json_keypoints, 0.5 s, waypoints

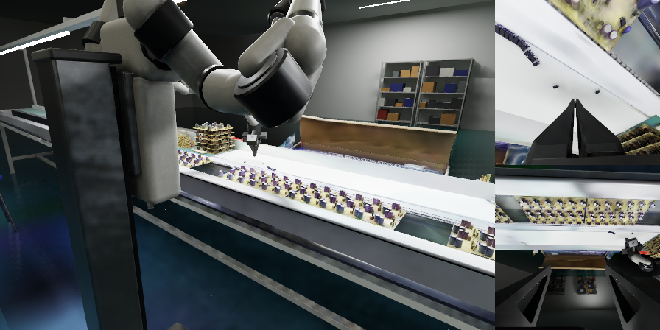R 274 -245 313, 54 1 -84, -2 100 0, 89. L 548 98 43, 9 4 -100, -53 85 -1, 3. Camera -376 -634 334, 74 62 -28, 64 -77 0
{"right": {"points": [209.1, -245.5, 413.2, 275.3, -299.4, 312.7, 273.5, -190.1, 312.4]}, "left": {"points": [537.5, 92.8, 162.3, 542.4, 107.5, 42.8, 554.3, 88.3, 43.0]}}

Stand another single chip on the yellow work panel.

{"left": {"points": [436.3, -4.1, 175.6, 436.9, 11.9, 56.2, 453.4, 0.6, 56.5]}}
